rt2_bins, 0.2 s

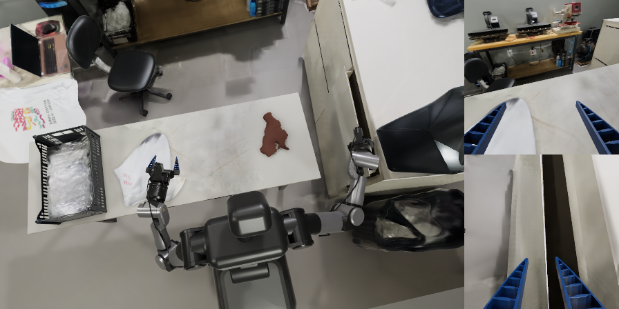R 366 -717 82, 52 -41 -74, -8 -90 44, 38. L 438 317 212, 94 -24 -25, -26 -96 -4, 101. Camera 11 -3 1570, 27 -1 -96, -18 -98 -4

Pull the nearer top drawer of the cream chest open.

0 128 127 122 128 128 128 246 128 128 128 128 128 128 0
